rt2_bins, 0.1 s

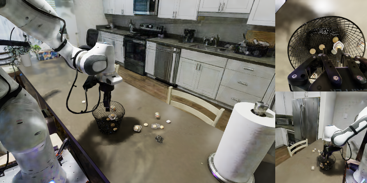R 369 93 113, -2 0 -100, 65 76 -1, 31. Camera -11 -507 590, 63 62 -47, 72 -70 4

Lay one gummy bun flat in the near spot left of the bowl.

0 128 125 123 128 128 128 164
